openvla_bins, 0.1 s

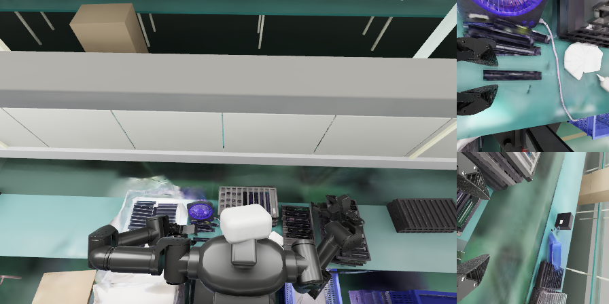R 498 259 1231, -30 -31 90, 92 -33 20, 92. L -194 513 1308, 46 50 74, -4 84 -54, 32. Camera 1417, 0 -54 -84

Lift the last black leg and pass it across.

120 119 128 131 125 120 255 128 128 128 128 128 128 91
